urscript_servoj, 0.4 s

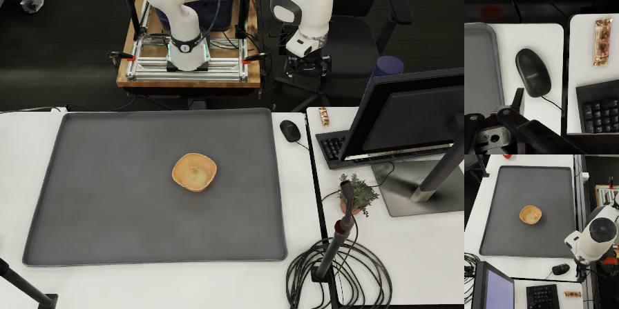R joints 18 4 37 -129 -1 134 57, 306 443 206, -2 5 -100, 0 100 5, 84. Camera 1310 198 1160, -58 0 -81, -1 100 0
servoj([0.3060, 0.0785, 0.6481, -2.2462, -0.0261, 2.3440, 0.9977])
rq_move(0)

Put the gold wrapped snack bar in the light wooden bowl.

servoj([0.5152, 0.4714, 0.5459, -2.0079, -0.3719, 2.3972, 1.3011])
